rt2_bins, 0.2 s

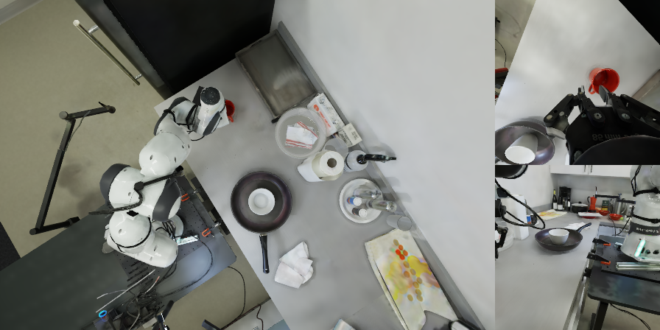R 500 320 149, 2 5 -100, 84 54 4, 40. Camera 424 -24 1433, 5 5 -100, 84 -55 1

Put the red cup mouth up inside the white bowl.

0 129 133 128 128 128 126 139
